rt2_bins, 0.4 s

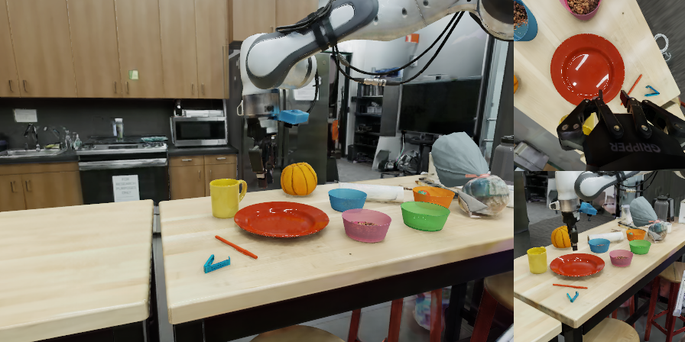R 547 174 139, -8 -3 -100, -55 84 2, 45. Camera -53 635 337, 79 -57 -22, -59 -81 -1

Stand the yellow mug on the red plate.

0 196 148 126 134 117 182 126
